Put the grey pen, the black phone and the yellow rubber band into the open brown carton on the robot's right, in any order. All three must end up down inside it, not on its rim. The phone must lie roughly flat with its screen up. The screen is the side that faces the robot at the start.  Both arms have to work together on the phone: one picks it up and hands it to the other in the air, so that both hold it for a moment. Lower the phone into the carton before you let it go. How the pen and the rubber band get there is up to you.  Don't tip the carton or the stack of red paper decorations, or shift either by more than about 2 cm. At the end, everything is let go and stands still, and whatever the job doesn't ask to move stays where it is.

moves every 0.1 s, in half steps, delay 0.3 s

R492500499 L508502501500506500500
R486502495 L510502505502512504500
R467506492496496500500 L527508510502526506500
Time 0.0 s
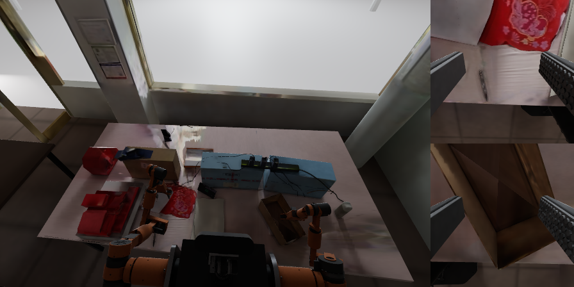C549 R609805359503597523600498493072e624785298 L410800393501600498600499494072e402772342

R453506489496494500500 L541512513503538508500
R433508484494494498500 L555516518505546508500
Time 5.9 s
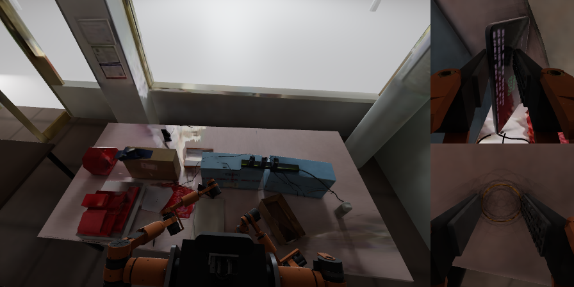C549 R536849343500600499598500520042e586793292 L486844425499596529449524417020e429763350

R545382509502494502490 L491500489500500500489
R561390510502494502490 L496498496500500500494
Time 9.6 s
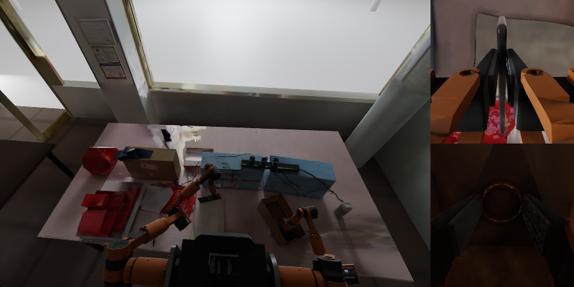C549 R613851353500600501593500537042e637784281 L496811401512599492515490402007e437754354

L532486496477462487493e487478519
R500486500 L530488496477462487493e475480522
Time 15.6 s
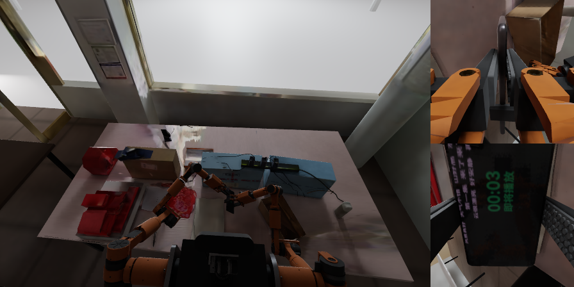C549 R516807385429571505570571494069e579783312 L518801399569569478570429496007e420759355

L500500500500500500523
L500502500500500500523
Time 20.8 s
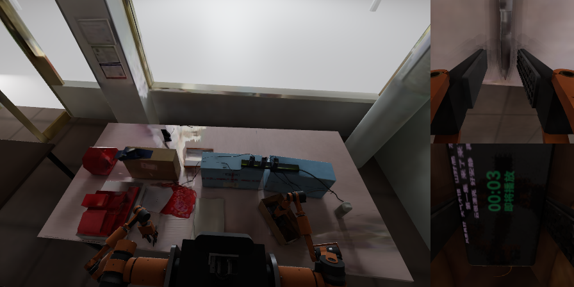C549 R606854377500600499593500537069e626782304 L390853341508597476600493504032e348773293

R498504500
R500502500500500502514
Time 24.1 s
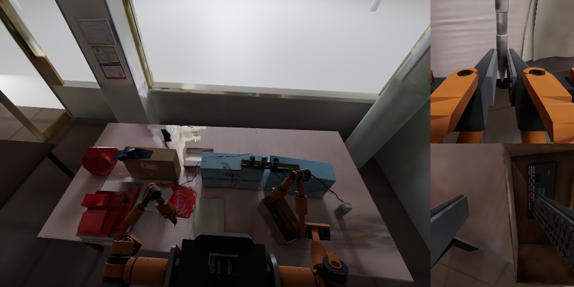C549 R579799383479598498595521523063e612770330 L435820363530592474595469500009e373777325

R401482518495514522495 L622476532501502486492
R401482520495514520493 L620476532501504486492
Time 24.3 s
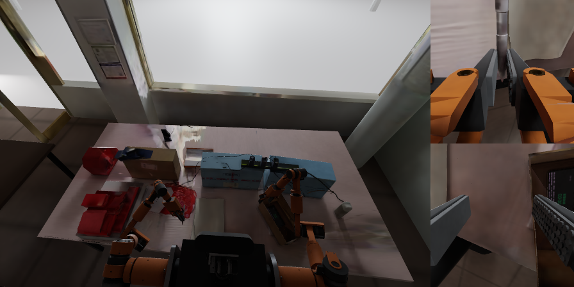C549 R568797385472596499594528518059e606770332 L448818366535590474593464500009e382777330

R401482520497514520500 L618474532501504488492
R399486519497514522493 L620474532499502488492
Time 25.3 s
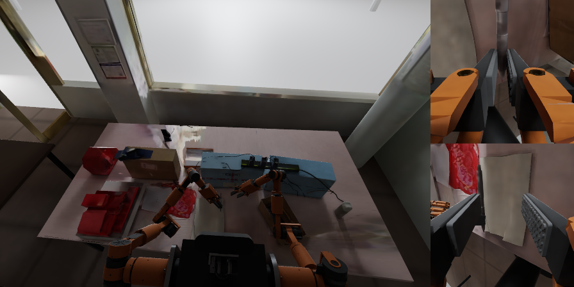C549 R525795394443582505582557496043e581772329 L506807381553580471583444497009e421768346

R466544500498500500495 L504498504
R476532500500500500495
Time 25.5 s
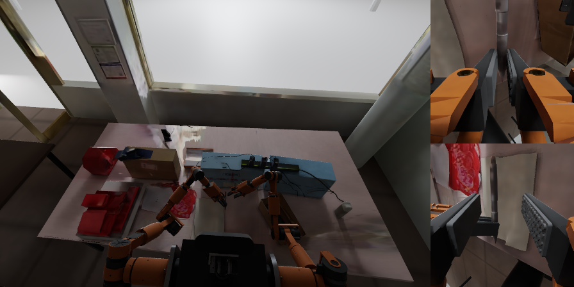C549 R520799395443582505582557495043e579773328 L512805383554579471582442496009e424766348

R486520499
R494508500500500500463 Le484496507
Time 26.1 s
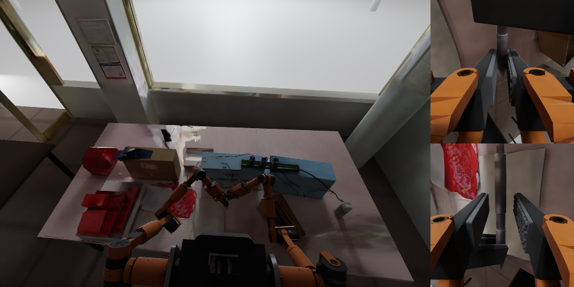C549 R513807396443582505582557495009e576775325 L514805383554579472582442495009e422764351

R500500500500500500492
hold
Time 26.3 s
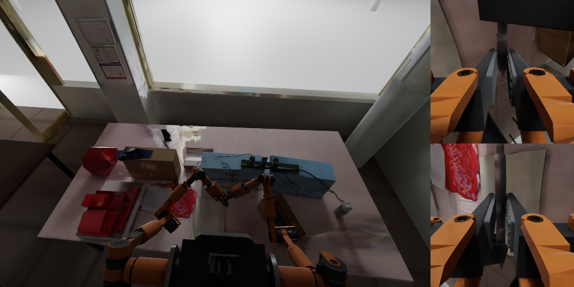C549 R513807396443582505582557495009e576775325 L514805384554579472582442495009e422763351

hold
hold
hold
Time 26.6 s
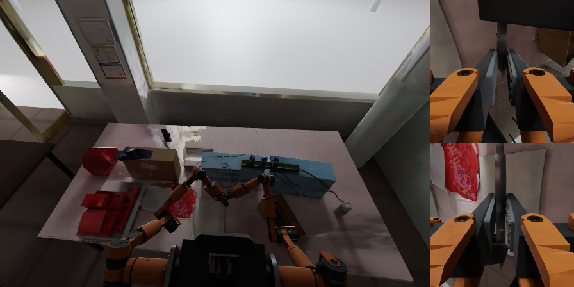C549 R513807396443582505582557495009e576775325 L514805383554579472582442495009e422763351

L500500500500500498520
L500500500500500498520
L500500500500500500518
L498500500500500500506
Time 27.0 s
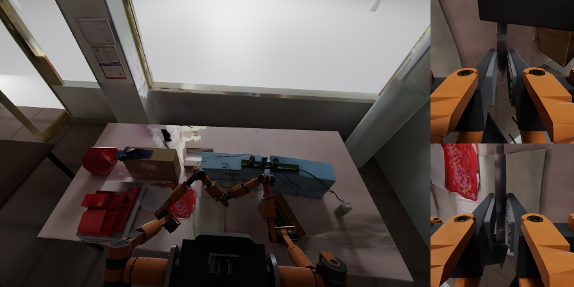C549 R513807396443582505582557495009e576775325 L514805383554579472581442495010e422763351

hold
hold
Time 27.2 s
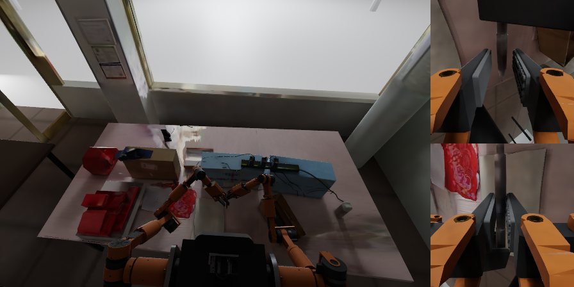C549 R513808396443582505582557495009e576775325 L514805383555579472581442496026e422763351

hold
L494492502
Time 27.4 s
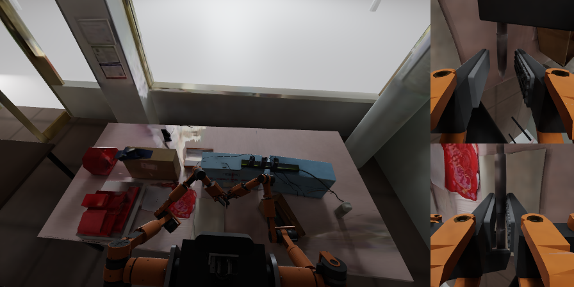C549 R513808396443582505582557495009e576775325 L514805384555579472581442496026e421763351

L488484505
R514500493498502498492 L475464512
R527500488498504496492 L463446520
R559498478497506490492 L452428527e464460534
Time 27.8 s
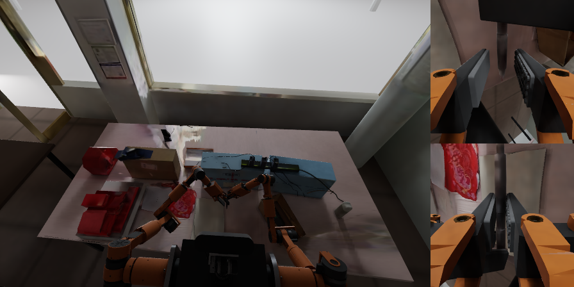C549 R513808396443582505582557495009e576775325 L513804384555579472581442496026e421763351

R584498469495510486492 L444418530e460454539
R606498459495512482492 L448426529
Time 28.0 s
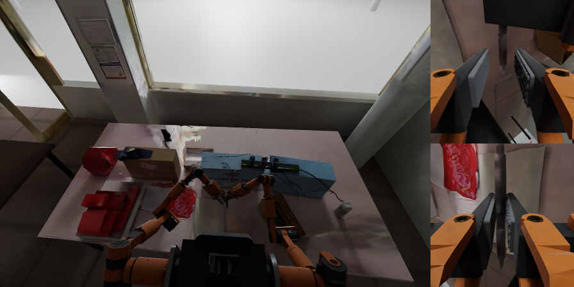C549 R515808394444583504582556494009e577775324 L509798386555579471581442496026e418760354

R619498454495514480492 L456436525
R623496454495514480492 L471456516
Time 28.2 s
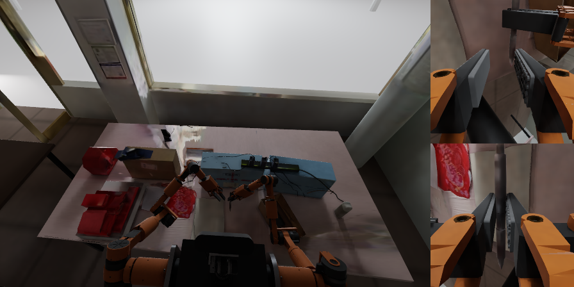C549 R524807391448586505585552491009e580777323 L503790389555579471581442496026e415756357

R621496454495514480492 L483474511
R621496454495514480492 L492488505
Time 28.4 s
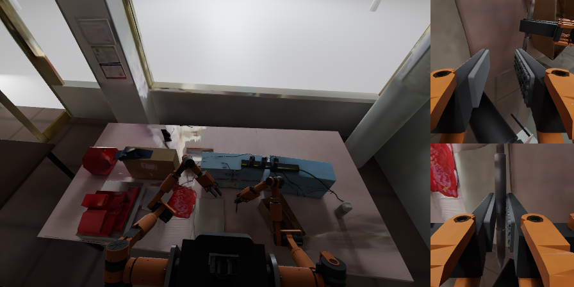C549 R536807386455589505588545485009e585779321 L499783391555579471581442496026e412752360

R623496454493514480492 L496496500
R623496454493516480492
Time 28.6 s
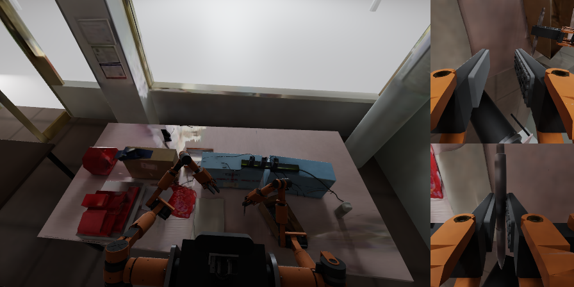C549 R549806381462592506590539480009e591780319 L497780393555579472581442495026e411751361

R623496454495516480492
R623496452495514480492
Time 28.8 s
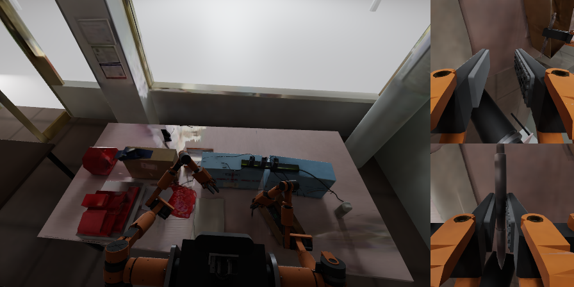C549 R562806376469595505591531475009e597781318 L496780393555579472581442495026e411750361

R623496452495514480492
R623496452495514478492
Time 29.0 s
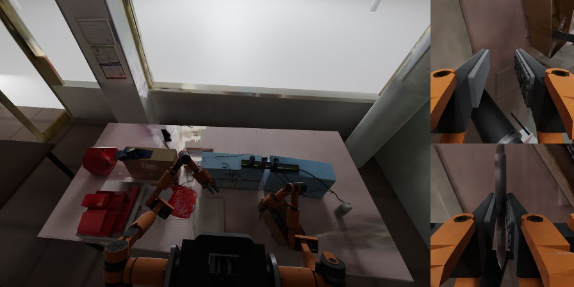C549 R574805371476597505592524469009e604781316 L496780393555579472581442495026e411750361

R623498452493516478492
R611522457493516480492e577498455
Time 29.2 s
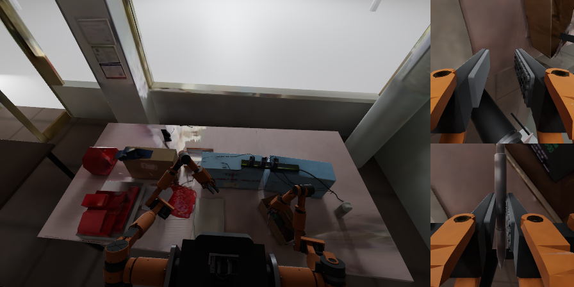C549 R587805366483598504592517464009e611781314 L496780393555579472581442495026e411750361

R602546459495514480492e570504439
R566574472497506488492
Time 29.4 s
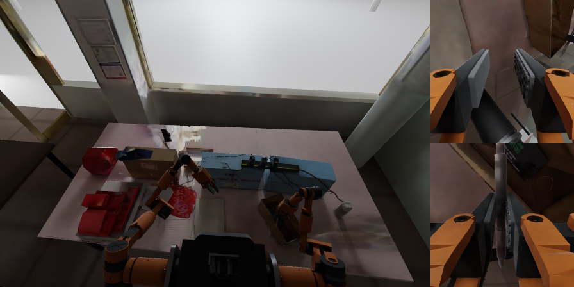C549 R600805361491600502591509458009e619781311 L496780393555579472581442496026e411750361

R537594484
R515604489
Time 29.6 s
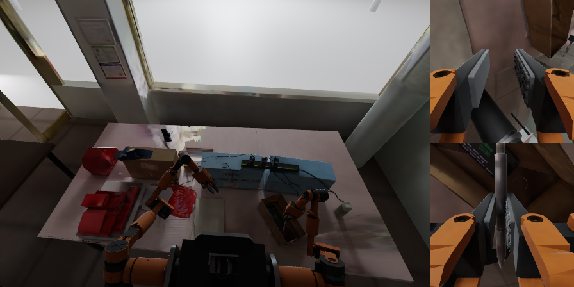C549 R611809357498600500588502453009e626781305 L496780393555579472581442496026e411750361

R506604494
R500604496
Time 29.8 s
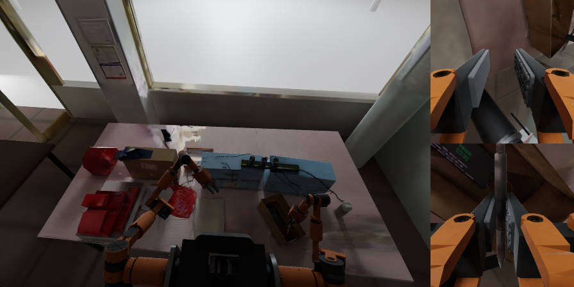C549 R614816356500600501588501452009e628783299 L496780393555579472581442496026e411750361

R498604496
R498586496
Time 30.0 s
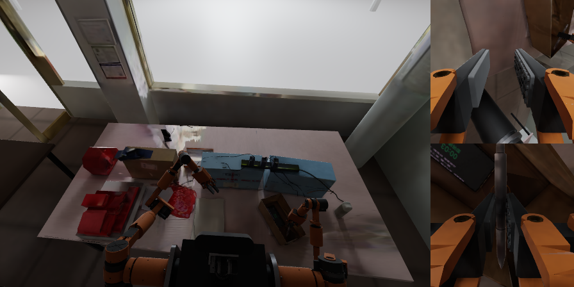C549 R616829356500600501588500452009e628786291 L496780393555579472581442496026e411750361

R500566496
R500546498
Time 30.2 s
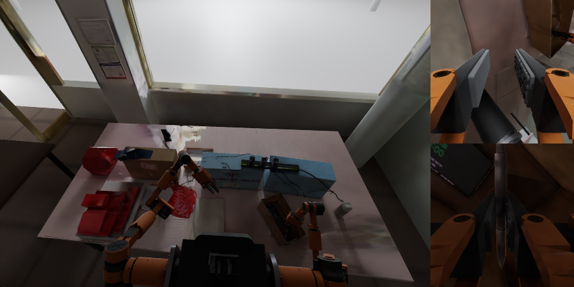C549 R616840356500600501588500452009e627788286 L496780393555579472581442496026e411750361

R500532498
R500516498
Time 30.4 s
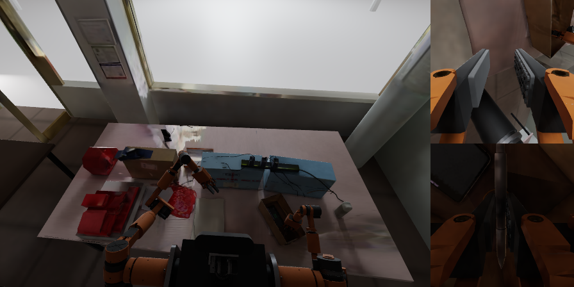C549 R616848355500600500588500452009e626789283 L496780393555579472581442496026e411750361

R500504500
hold
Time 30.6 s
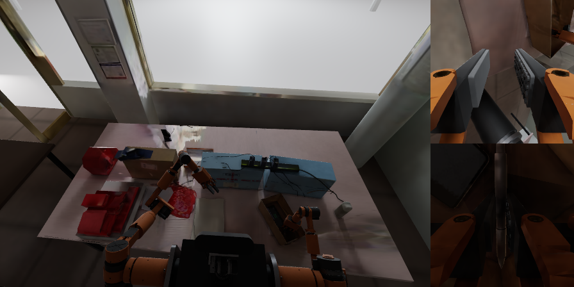C549 R616851355500600500588500452009e625789282 L496780393555579472581442496026e411750361

hold
R500500498500500500516
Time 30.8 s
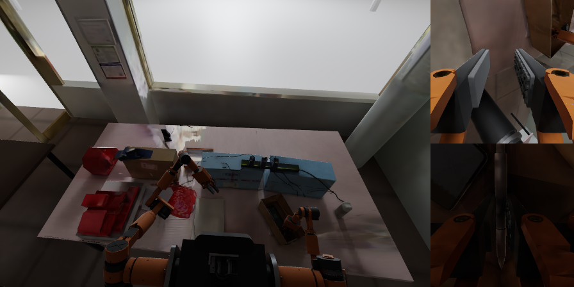C549 R616851355500600500588500452009e625789281 L496780393555579472581442496026e411750361

R500500498500500500516
R500500500500500500514
R500500500500500500505
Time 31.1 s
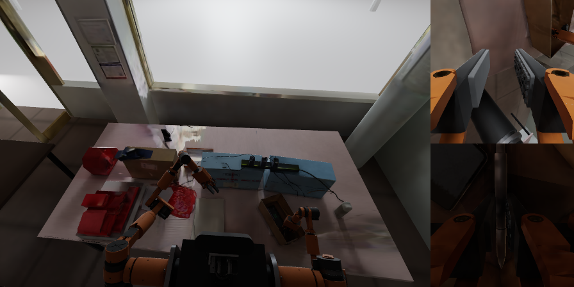C549 R616851355500600500588500452010e625789281 L496780393555579472581442496026e411750361

hold
hold
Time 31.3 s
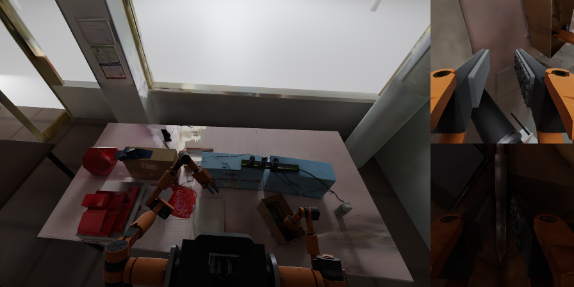C549 R616851355500600500588500452022e625789281 L496780393555579472581442496026e411750361

hold
R500488502
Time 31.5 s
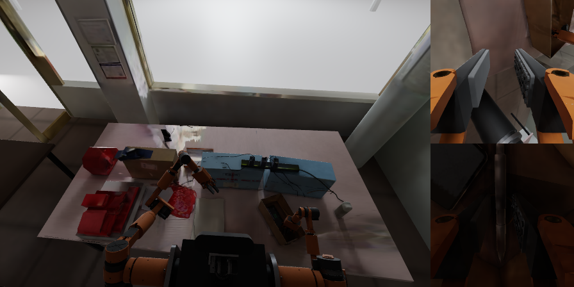C549 R616851355500600500588500452022e625789281 L496780393555579472581442496026e411750361

R500474500
R500446500
R500420502
R502396502
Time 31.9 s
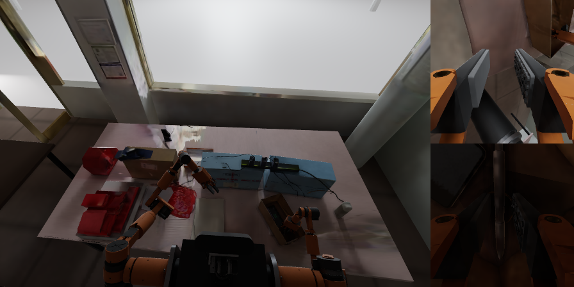C549 R615850354500600500588500453022e626789282 L496780393555579472581442496026e411750361

R500384502
R500380504500500500508
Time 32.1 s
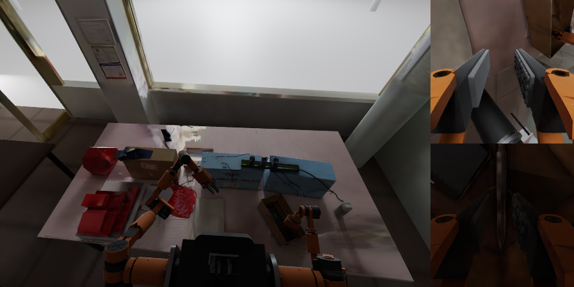C549 R615842354500600499588500453022e626788285 L496780393555579472581442496026e411750361

R502378504500500500508
R502390504502500500514
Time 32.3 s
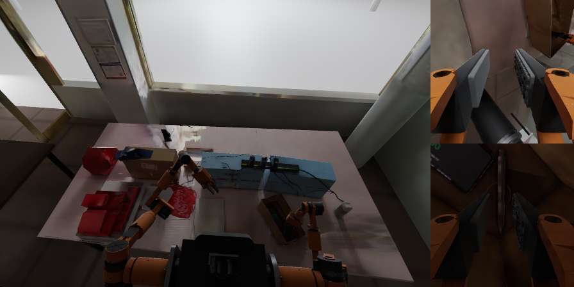C549 R615829354500600499588500453022e628786291 L496780393555579472581442496026e411750361

R502404504502502500510
R500436502500502500510
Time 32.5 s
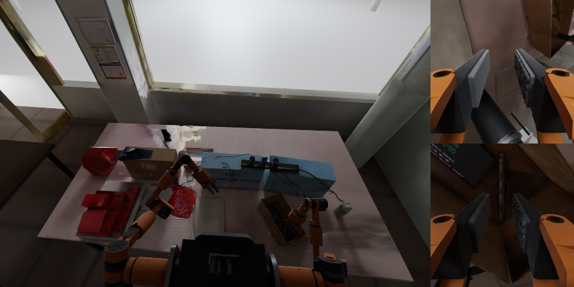C549 R615817354500600499588500453027e629783298 L496780393555579472581442496026e411750361

R500460504500500500506
R500482502
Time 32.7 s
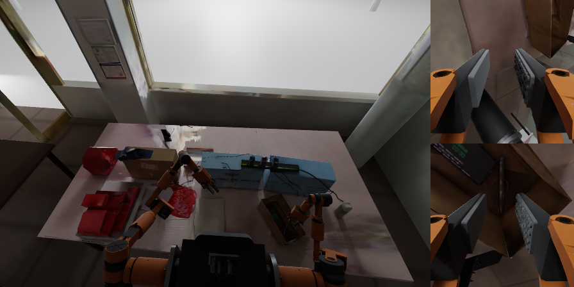C549 R615807354500600499588500453035e630780305 L496780393555579472581442496026e411750361

R500494502
hold
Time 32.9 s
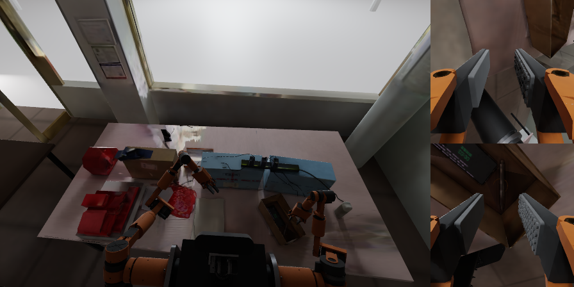C549 R616802355500600499588500453038e630778309 L496780393555579472581442496026e411750361

hold
hold
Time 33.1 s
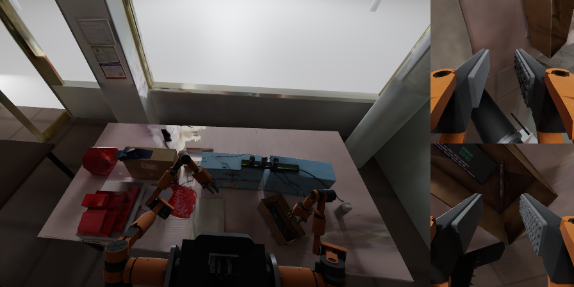C549 R616801355500600500588500453039e630777309 L496780393555579472581442496026e411750361

hold
hold
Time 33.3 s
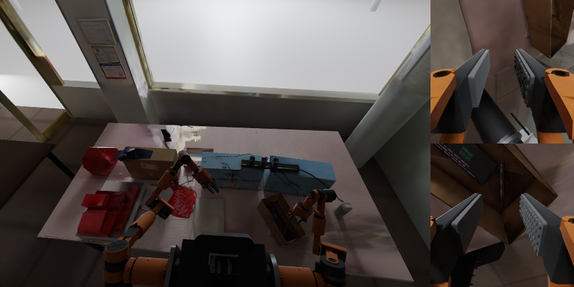C549 R616801355500600500588500453039e630777309 L496780393555579472581442496026e411750361

hold
hold
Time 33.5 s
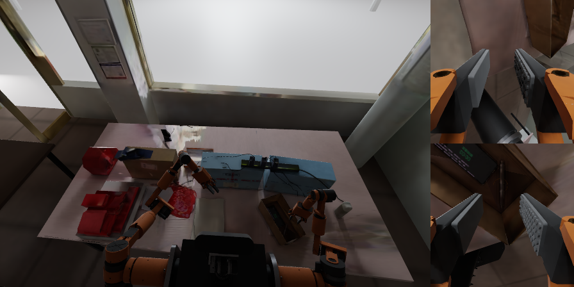C549 R616801355500600500588500453039e630777309 L496780393555579472581442496026e411750361

hold
hold
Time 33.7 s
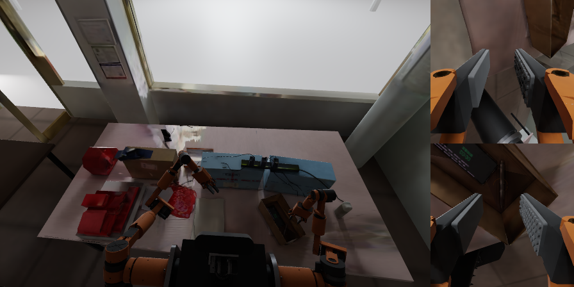C549 R616801355500600500588500453039e630777309 L496780393555579472581442496026e411750361

hold
hold
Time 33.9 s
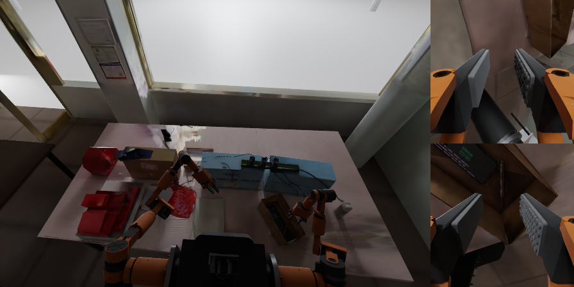C549 R616801355500600500588500453039e630777309 L496780393555579472581442496026e411750361

hold
hold
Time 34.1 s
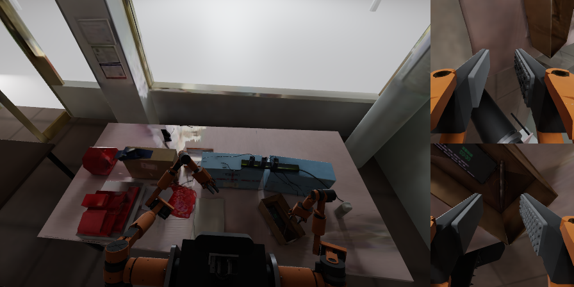C549 R616801355500600500588500453039e630777309 L496780393555579472581442496026e411750361

done
